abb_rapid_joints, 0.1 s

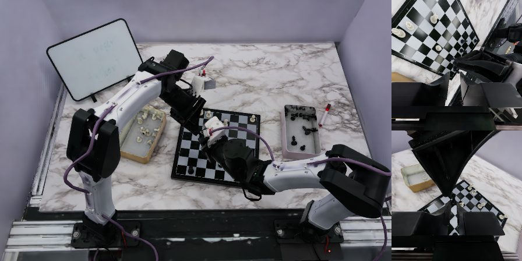R joints 59 88 30 44 23 -4, 265 9 117, 79 56 -23, 60 -78 15, 17. L joints -30 110 95 -61 39 16, 284 37 145, -15 -62 -77, -71 -47 52, 30. Camera -169 45 953, 48 -1 -88, -2 -100 1
T_ROB_R: MoveAbsJ [59.4,87.7,30.2,43.6,22.8,-3.7], vmax, fine, tool0;
T_ROB_R: g_MoveTo 16.8;
T_ROB_L: MoveAbsJ [-29.7,110.2,95.3,-60.8,38.5,15.5], vmax, fine, tool0;
T_ROB_L: g_MoveTo 29.8;

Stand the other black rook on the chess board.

T_ROB_R: g_MoveTo 0.0;
T_ROB_L: MoveAbsJ [-30.6,111.5,97.1,-60.3,38.5,15.5], vmax, fine, tool0;
T_ROB_L: g_MoveTo 30.7;
